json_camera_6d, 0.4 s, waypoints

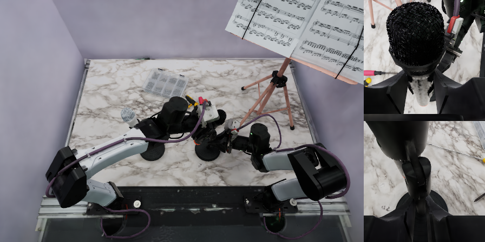R 120 81 954, -94 -19 28, 31 -83 47, 16. L 105 15 826, 90 -9 43, 26 89 -37, 36. Camera 963, 0 -50 -87
{"right": {"position": [0.120, 0.081, 0.954], "rotation": [-0.145, -0.526, -0.838, 0.306, -0.829, 0.467], "gripper": 0.016}, "left": {"position": [0.105, 0.015, 0.826], "rotation": [0.355, -0.447, -0.821, 0.265, 0.890, -0.371], "gripper": 0.036}}

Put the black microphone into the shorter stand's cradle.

{"right": {"position": [0.122, 0.084, 0.959], "rotation": [-0.161, -0.534, -0.830, 0.309, -0.826, 0.472], "gripper": 0.000}, "left": {"position": [0.096, 0.026, 0.838], "rotation": [0.370, -0.452, -0.812, 0.249, 0.890, -0.382], "gripper": 0.000}}
